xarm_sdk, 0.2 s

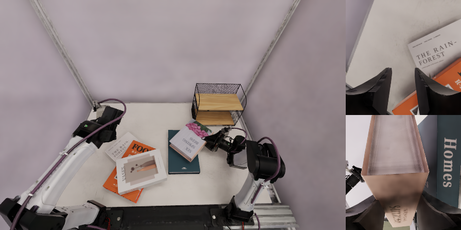R 361 -209 102, 60 80 -8, -3 -8 -100, 39. L 297 301 245, 57 50 -66, 43 -86 -28, 36. Camera -68 1 836, 64 -4 -77, -2 -100 3
right.set_servo_cartesian([361.2, -208.8, 102.4, -94.7, -1.3, -36.8])
right.set_gripper_position(376)
left.set_servo_cartesian([297.1, 300.9, 244.7, -157.1, -44.6, 10.1])
left.set_gripper_position(348)

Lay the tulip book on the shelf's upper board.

right.set_servo_cartesian([356.4, -209.4, 101.4, -93.8, 0.7, -36.2])
right.set_gripper_position(327)
left.set_gripper_position(350)
